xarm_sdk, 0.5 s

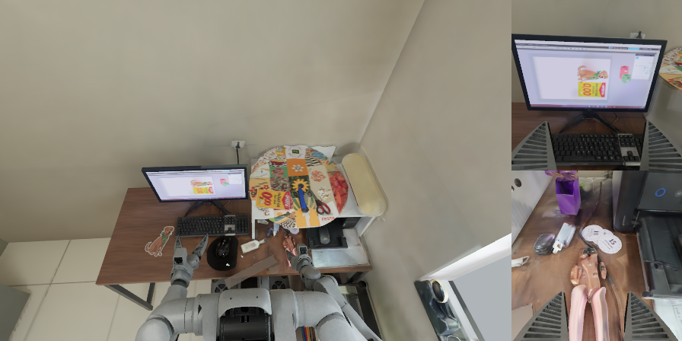R 371 -259 77, 65 2 -76, 4 -100 0, 80. L 364 247 328, 93 -3 -37, -2 -100 3, 119. Camera -126 -26 1398, 63 -3 -77, -5 -100 -1
right.set_servo_cartesian([370.6, -258.9, 77.5, 179.9, -40.9, 2.1])
right.set_gripper_position(569)
left.set_servo_cartesian([364.2, 246.6, 328.4, 175.3, -68.5, 3.3])
left.set_gripper_position(844)

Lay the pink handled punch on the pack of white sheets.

right.set_servo_cartesian([367.1, -248.8, 66.6, 179.9, -40.3, 2.1])
right.set_gripper_position(583)
left.set_gripper_position(843)
